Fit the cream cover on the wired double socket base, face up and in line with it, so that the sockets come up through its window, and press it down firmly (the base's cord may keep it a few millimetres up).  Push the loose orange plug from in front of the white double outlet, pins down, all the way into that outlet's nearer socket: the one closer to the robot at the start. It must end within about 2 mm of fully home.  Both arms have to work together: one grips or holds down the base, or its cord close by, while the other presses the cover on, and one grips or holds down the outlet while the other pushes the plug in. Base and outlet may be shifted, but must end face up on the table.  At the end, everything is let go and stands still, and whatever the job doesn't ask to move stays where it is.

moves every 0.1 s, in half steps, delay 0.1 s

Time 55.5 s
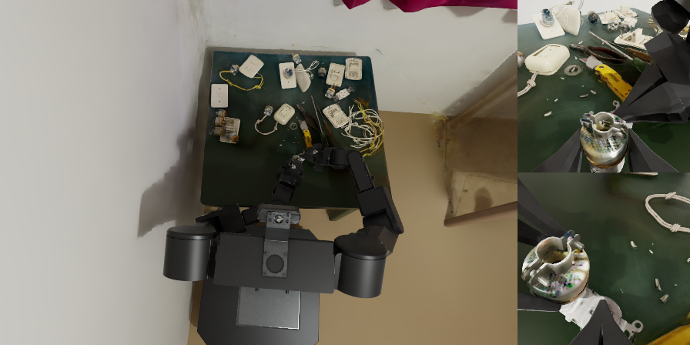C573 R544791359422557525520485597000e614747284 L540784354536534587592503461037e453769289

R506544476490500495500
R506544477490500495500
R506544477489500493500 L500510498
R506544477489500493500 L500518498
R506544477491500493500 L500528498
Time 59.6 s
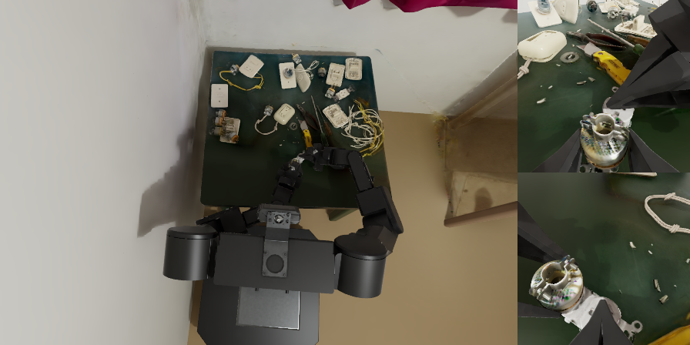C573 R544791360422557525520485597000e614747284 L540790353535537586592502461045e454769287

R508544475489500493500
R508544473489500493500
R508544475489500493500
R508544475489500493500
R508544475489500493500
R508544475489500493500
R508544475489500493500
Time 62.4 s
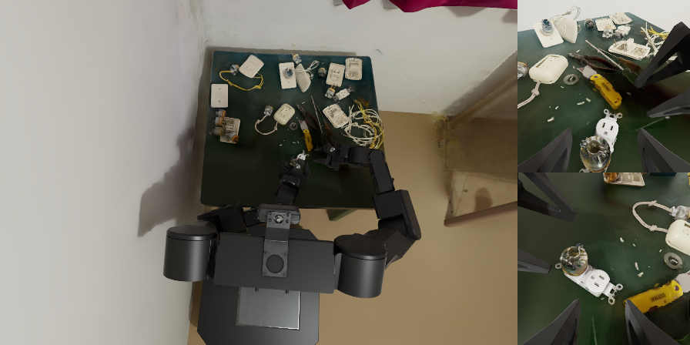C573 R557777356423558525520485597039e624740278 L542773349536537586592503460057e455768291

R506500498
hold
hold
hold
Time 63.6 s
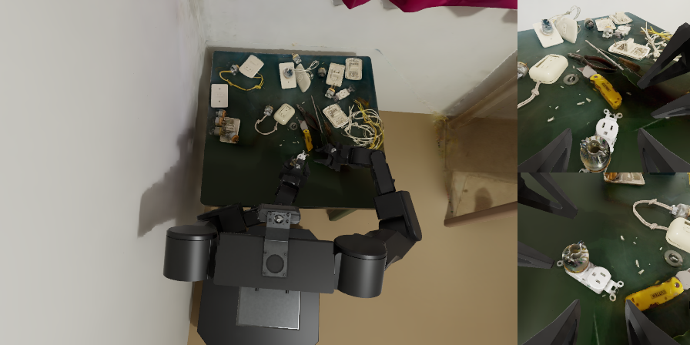C573 R558777355423558525520485597039e624740278 L542773349536537586592503460057e455768291

hold
hold
hold
hold
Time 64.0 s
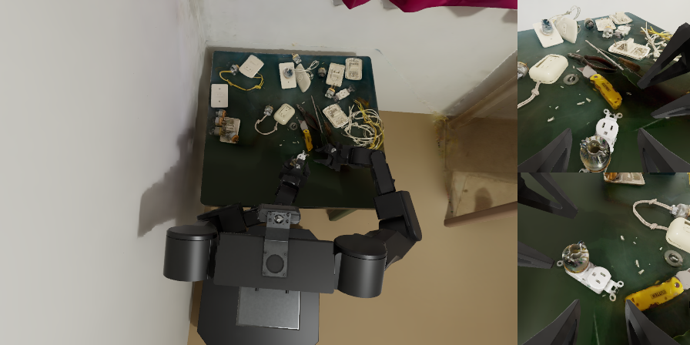C573 R558777355423558525520485597039e624740278 L542773349536537586592503460057e455768291

done
